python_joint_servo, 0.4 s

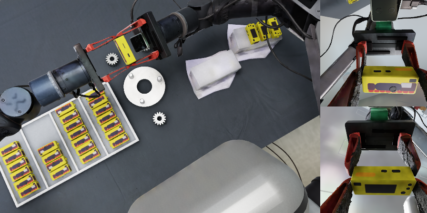R joints 20 140 -87 113 -52 26, 448 -65 334, -7 93 36, -91 9 -41, 60. L joints -32 148 -80 -72 24 -71, 454 -42 326, -3 -99 -13, 91 -8 41, 60. Camera 217 8 919, 15 -10 -98, -55 -84 0
right.servo_j([0.353, 2.436, -1.526, 1.974, -0.900, 0.451])
right.gripper.move(0.060)
left.servo_j([-0.558, 2.584, -1.396, -1.257, 0.411, -1.239])
left.gripper.move(0.060)

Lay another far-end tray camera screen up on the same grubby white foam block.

right.gripper.move(0.047)
left.servo_j([-0.555, 2.581, -1.401, -1.285, 0.425, -1.209])
left.gripper.move(0.086)
